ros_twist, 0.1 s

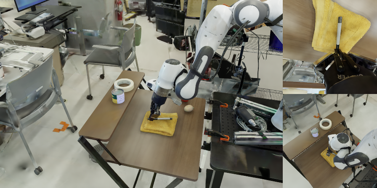R 646 63 45, 25 10 -96, -37 93 0, 12. Camera 393 1059 882, 25 -80 -55, -95 -30 0

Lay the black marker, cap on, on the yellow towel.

twist: {linear: {x: 0.000, y: 0.000, z: 0.000}, angular: {x: 0.00, y: 0.00, z: 0.00}}
gripper: {position: 0.030}
